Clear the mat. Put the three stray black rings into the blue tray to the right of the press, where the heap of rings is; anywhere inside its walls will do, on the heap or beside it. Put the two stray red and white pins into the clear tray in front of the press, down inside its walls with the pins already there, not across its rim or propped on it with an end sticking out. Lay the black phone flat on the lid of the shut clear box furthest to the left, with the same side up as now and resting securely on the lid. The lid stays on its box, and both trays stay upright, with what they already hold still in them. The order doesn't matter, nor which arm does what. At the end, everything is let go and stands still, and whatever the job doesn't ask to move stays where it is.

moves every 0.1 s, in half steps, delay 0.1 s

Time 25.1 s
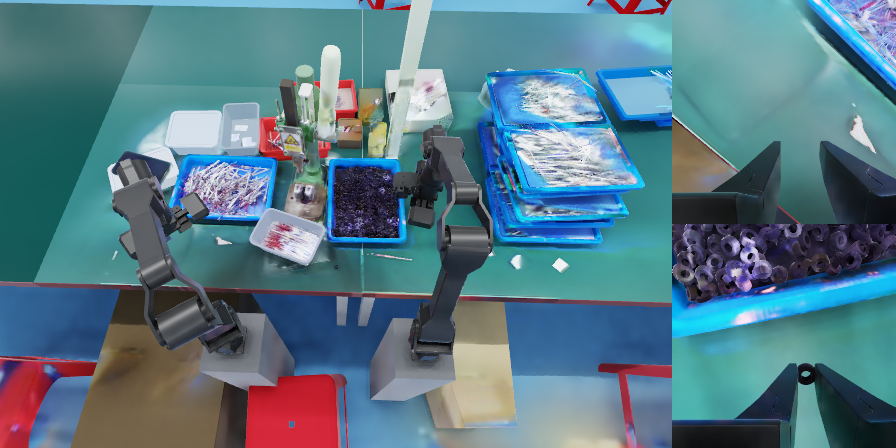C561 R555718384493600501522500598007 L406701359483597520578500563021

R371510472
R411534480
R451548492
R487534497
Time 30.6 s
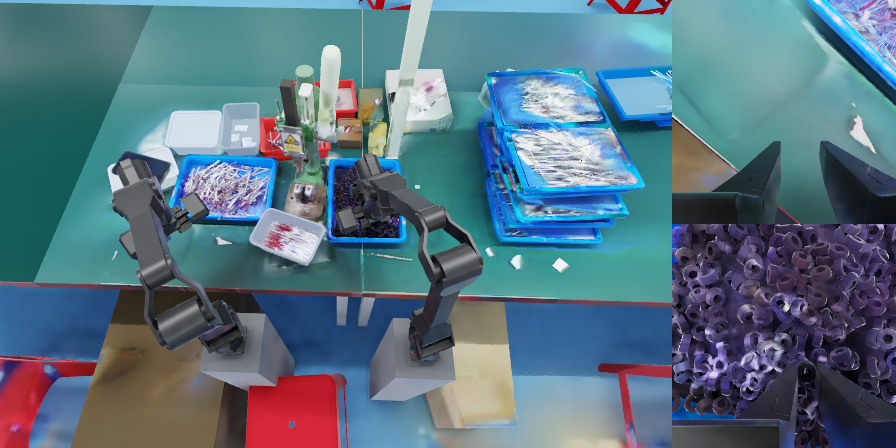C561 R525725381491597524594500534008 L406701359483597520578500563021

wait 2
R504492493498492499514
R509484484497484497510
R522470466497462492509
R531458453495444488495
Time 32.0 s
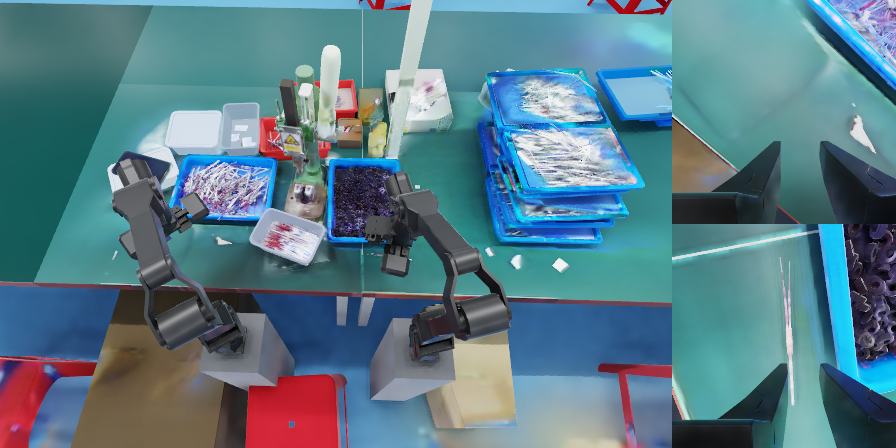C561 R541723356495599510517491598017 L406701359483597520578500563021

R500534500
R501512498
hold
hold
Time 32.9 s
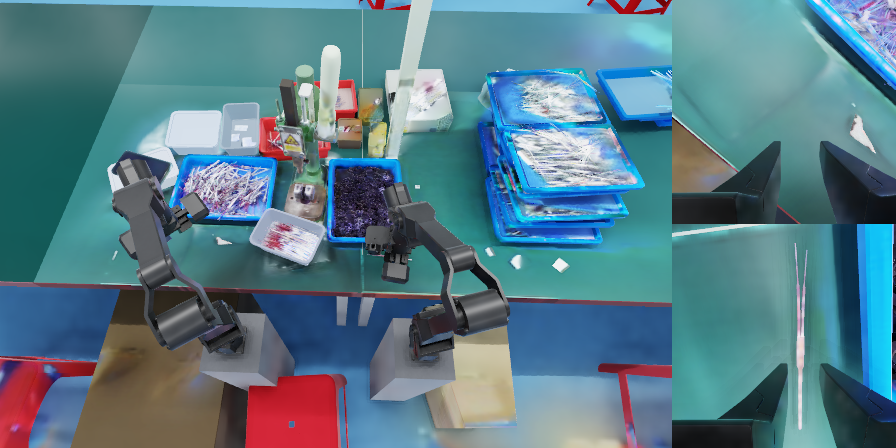C561 R541728356495599511518490598017 L406701359483597520578500563021

R500512500
R500508500
R500506500
R500508500
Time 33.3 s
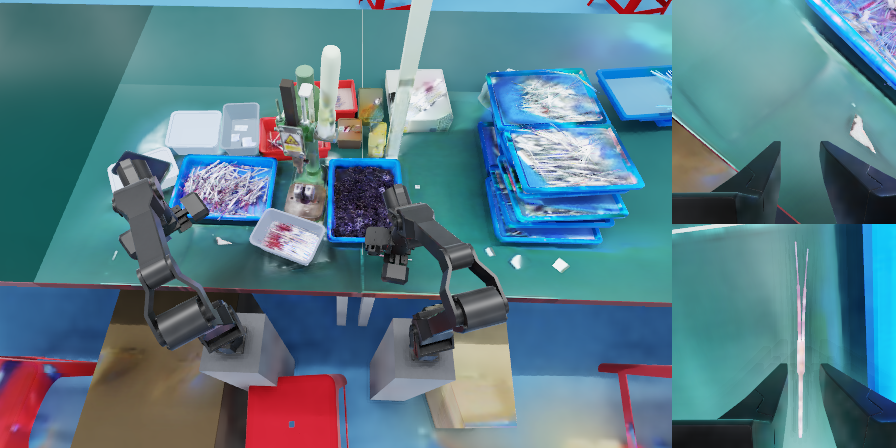C561 R541729356495599511518490598017 L406701359483597520578500563021

R500510500
R500510500497500500500
R500508500
R500508500
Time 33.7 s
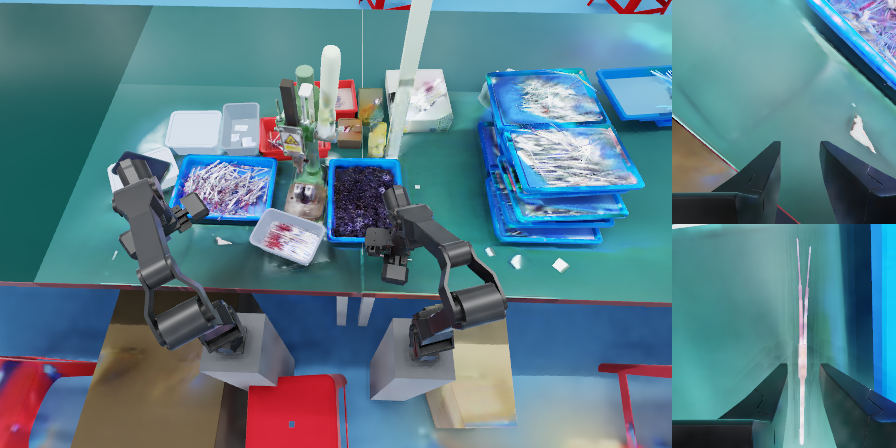C561 R541731356495599510517491598017 L406701359483597520578500563021

R500508500
R500508500
R498508499
R498510499
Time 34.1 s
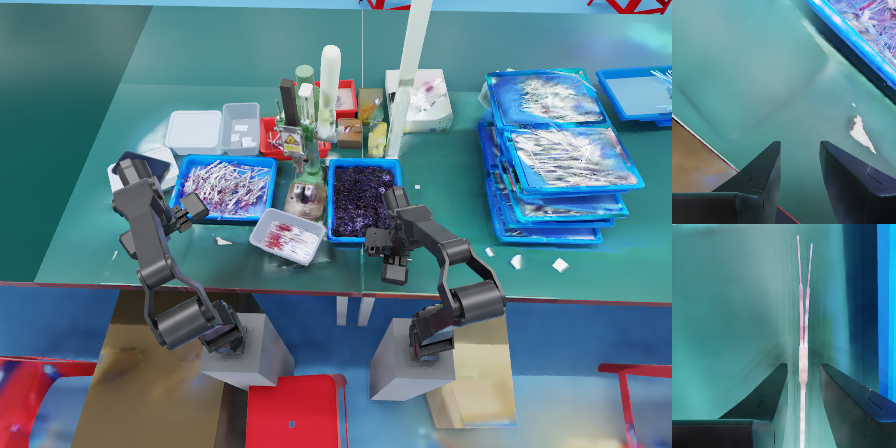C561 R541732356495599511517490598017 L406701359483597520578500563021

R500508500
R500500500
hold
hold
R500498500
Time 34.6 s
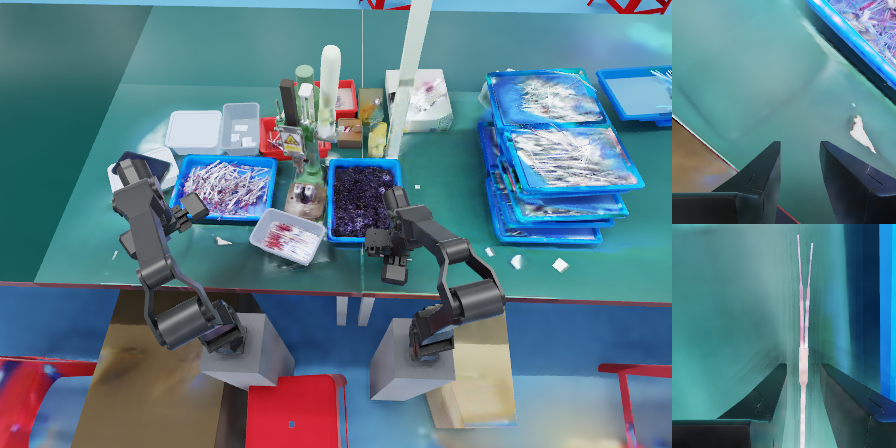C561 R541732356495599510517491598018 L406701359483597520578500563021

R501496498
hold
hold
hold
hold
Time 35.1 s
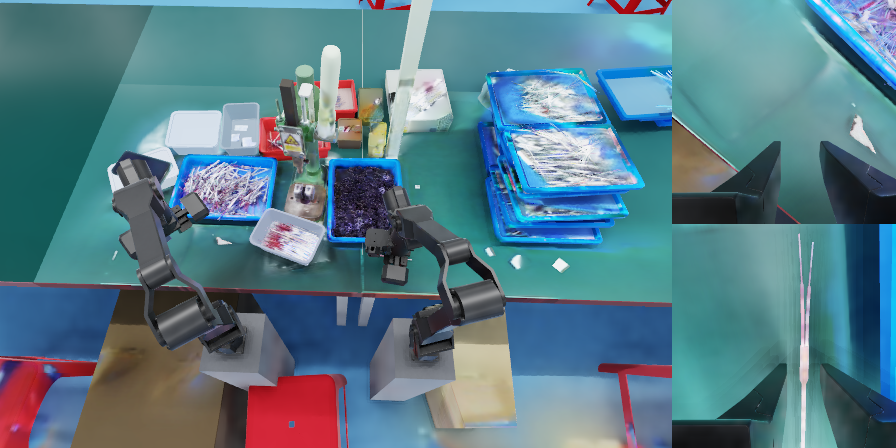C561 R541732356495599510517491598018 L406701359483597520578500563021

R500500500500500500482
R500500500500500500482
hold
hold
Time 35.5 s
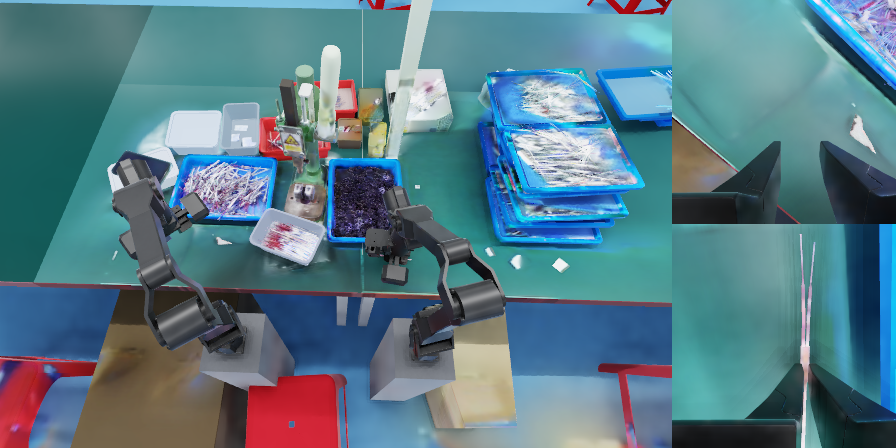C561 R541732356495599510517491598002 L406701359483597520578500563021

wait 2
R500470500
R500442500
R493404499
R488384495
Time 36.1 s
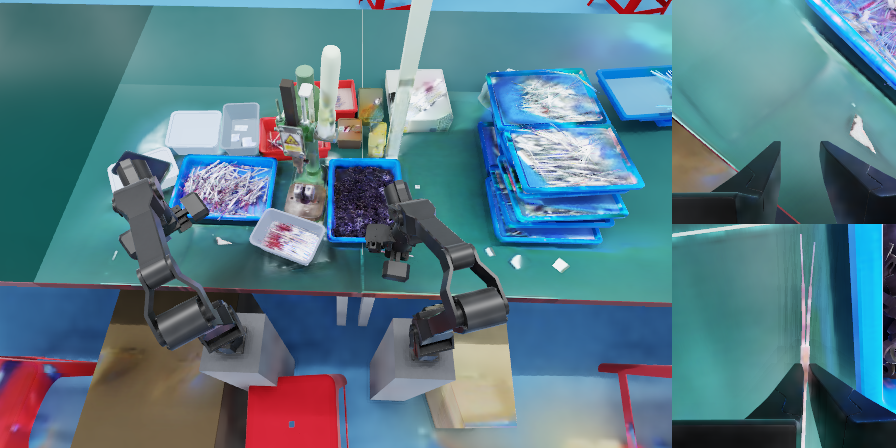C561 R541722357495599510517491598002 L406701359483597520578500563021

R441402504500496500498
R400436505
R372462513
R371470514499504502498
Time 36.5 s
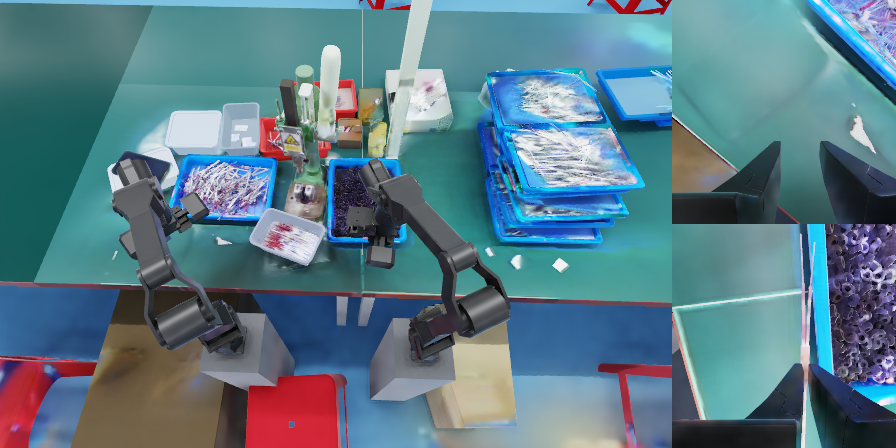C561 R523706358495599510515491598002 L406701359483597520578500563021

R369476513499508502498
R369474513499512502498
R369474513500518503498
R369472513502522501498
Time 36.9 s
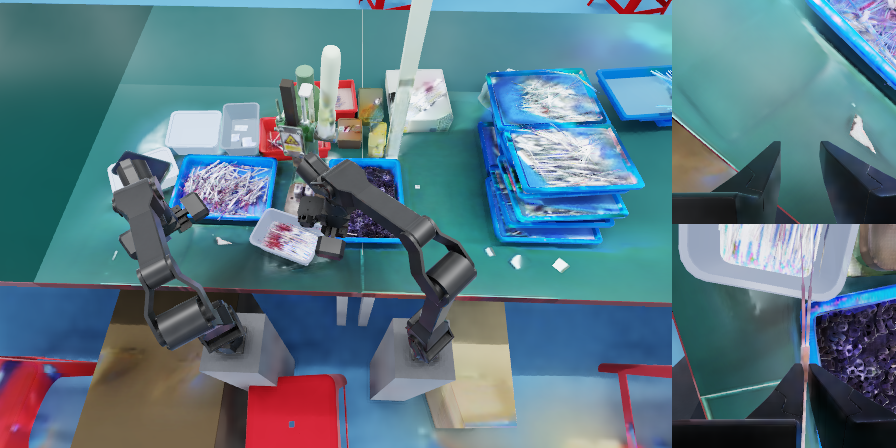C561 R497702362496599511523491597002 L406701359483597520578500563021

R372488513502524501498
R375502512500526503498
R420558509500518503498
R464604508500508500498
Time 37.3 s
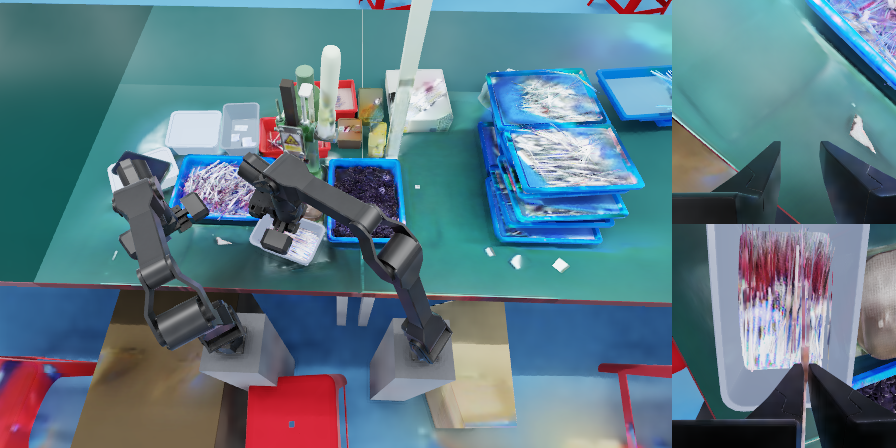C561 R475702364496599513537490592002 L406701359483597520578500563021

R490612505
R495582503
R500542500
R500516500
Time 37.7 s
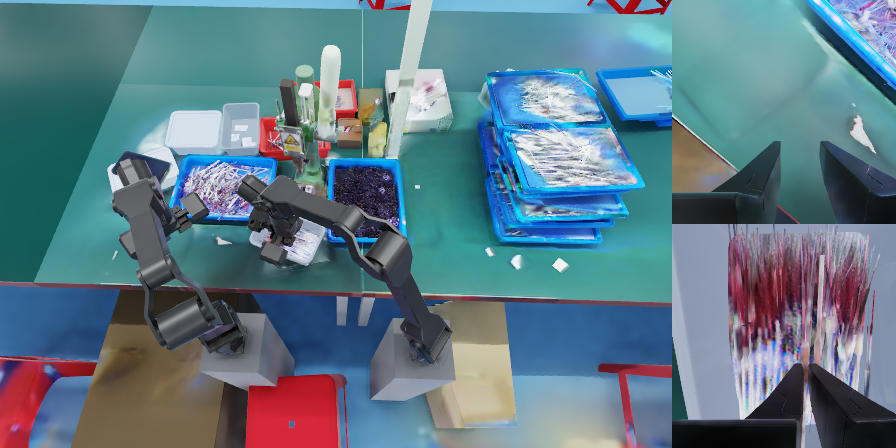C561 R473722365497599513538489592002 L406701359483597520578500563021

hold
hold
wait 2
R500494500500500500520
R500486500500500500520
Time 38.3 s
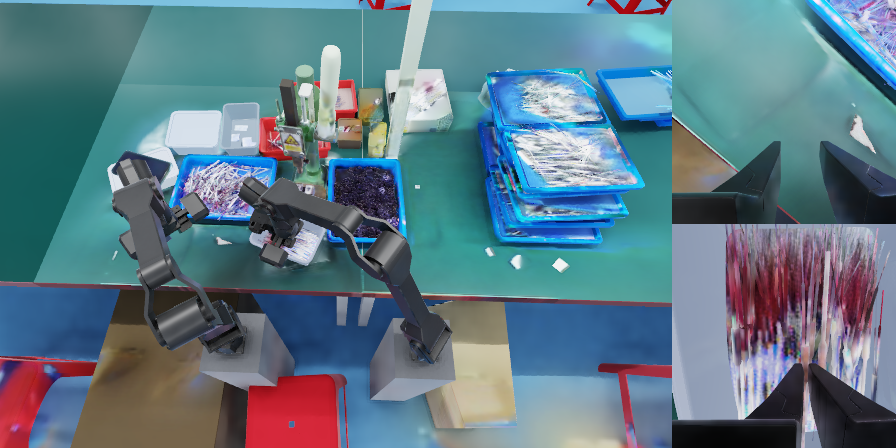C561 R473722364498599512538490592003 L406701359483597520578500563021

R515466498500504503516
R532450494499508504500
R570444490498520506500
R600444486496528510500
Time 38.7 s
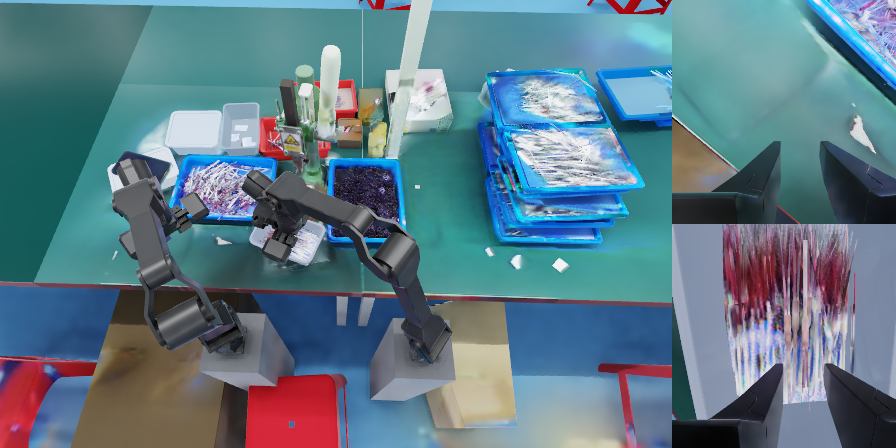C561 R479712364496599513544490589022 L406701359483597520578500563021

R620454485497532513500
R622460485498532511500
R622468485499532513500
R621472484499530513500
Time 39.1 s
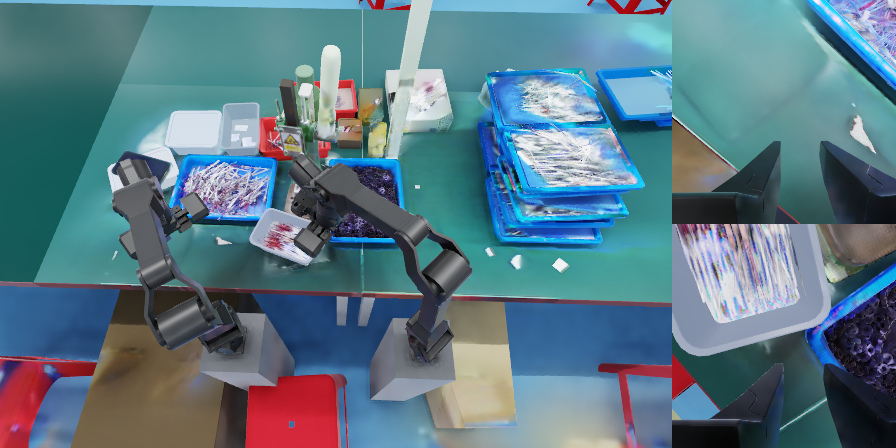C561 R501703362491599513562495579022 L406701359483597520578500563021

R597478487499526510500
R572484491501520508500
R535492493500508503500
R511498496
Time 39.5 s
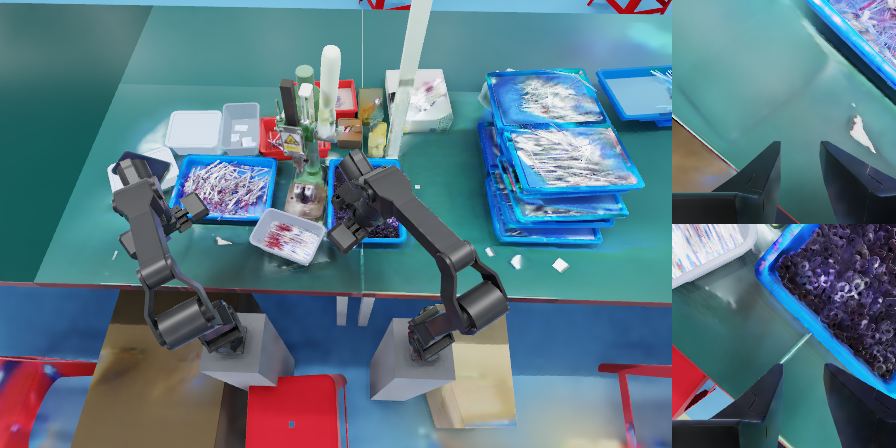C561 R519698359486598516575500566022 L406701359483597520578500563021

hold
hold
hold
hold
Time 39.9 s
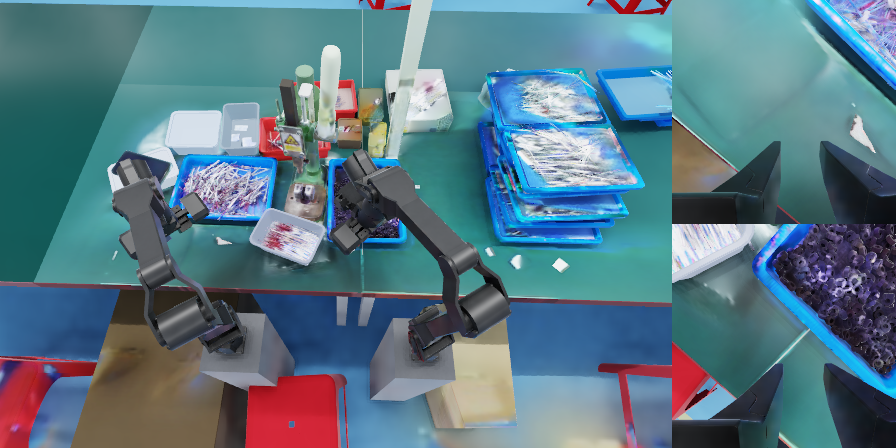C561 R519698359486598515574500567022 L406701359483597520578500563021

hold
hold
hold
hold
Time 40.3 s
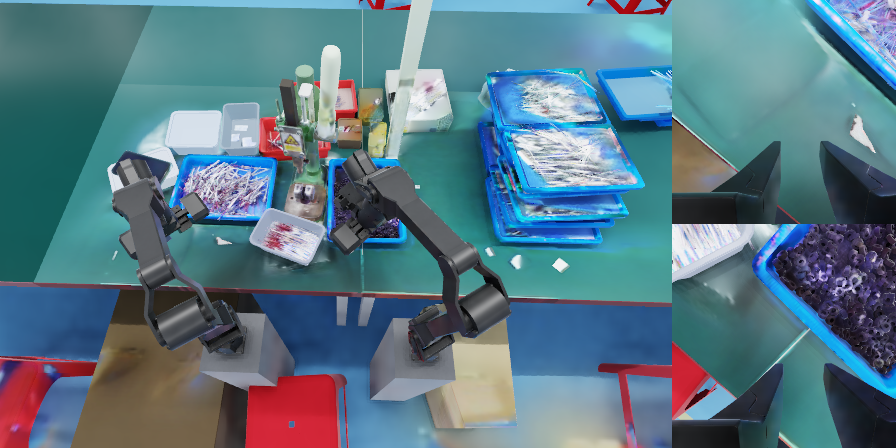C561 R519698359486598515574500567022 L406701359483597520578500563021

hold
hold
hold
hold
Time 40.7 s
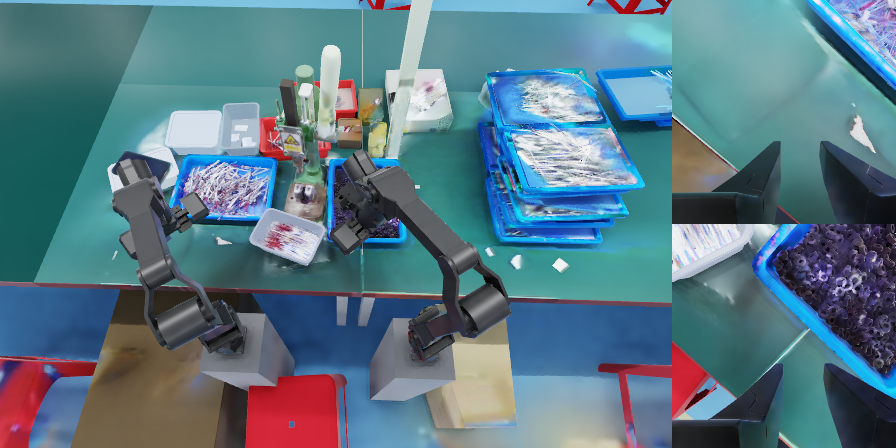C561 R519698359486598515574500567022 L406701359483597520578500563021

hold
hold
hold
hold
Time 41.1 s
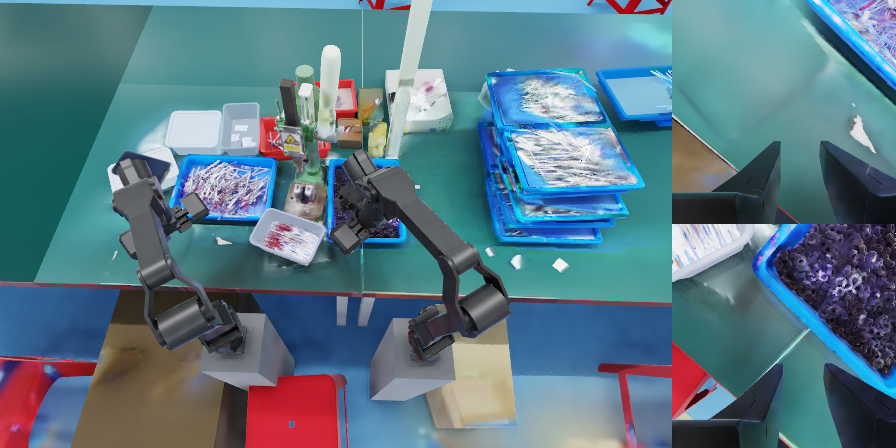C561 R519698359486598515574500567022 L406701359483597520578500563021

done
